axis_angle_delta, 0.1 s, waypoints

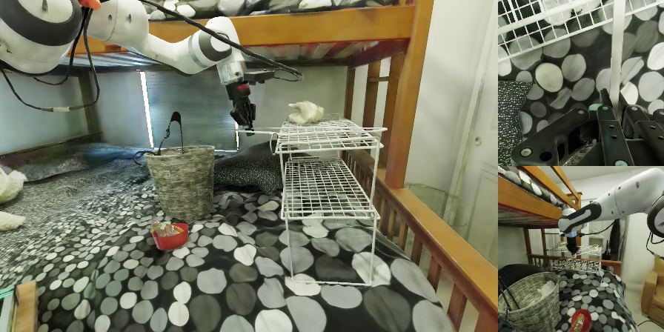R 743 198 354, 19 -19 -96, -90 -42 -9, 9. Camera 233 -487 499, 57 77 -30, 80 -60 -2

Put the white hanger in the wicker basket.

position: -0.9 0.4 4.3; rotation: -0.03 0.85 -0.52 1.1; gripper: 0.0
